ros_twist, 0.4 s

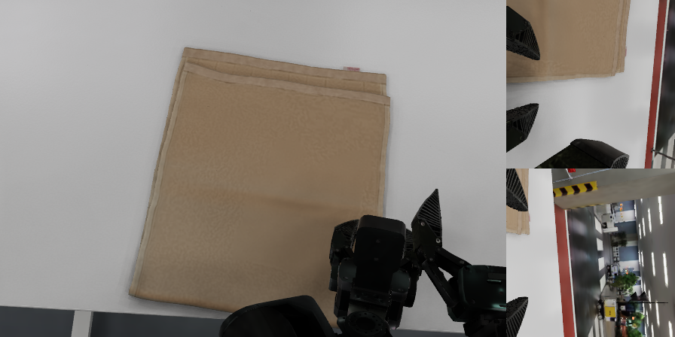R 438 -256 169, 99 1 -12, 0 -100 -8, 96. L 411 -167 47, 76 -21 -61, -16 -98 13, 57. Camera 147 -12 866, 38 3 -92, 7 -100 0

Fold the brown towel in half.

right_twist: {linear: {x: 0.000, y: 0.000, z: 0.000}, angular: {x: 0.00, y: 0.00, z: 0.00}}
right_gripper: {position: 0.096}
left_twist: {linear: {x: 0.008, y: 0.004, z: -0.049}, angular: {x: 0.00, y: 0.00, z: 0.01}}
left_gripper: {position: 0.046}
